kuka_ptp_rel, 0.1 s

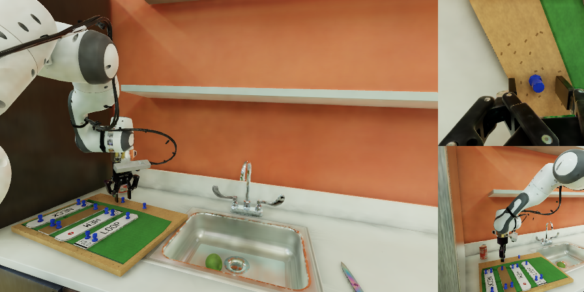R joints 14 43 9 -94 -9 137 -38, 639 261 147, 1 1 -100, -89 45 -1, 46. Camera -78 -368 532, 95 28 -16, 29 -96 5

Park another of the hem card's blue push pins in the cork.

PTP_REL {A1 -0.11, A2 -0.81, A3 0.13, A4 -0.23, A5 0.14, A6 -0.62, A7 -0.09}
GRIP(46.2)
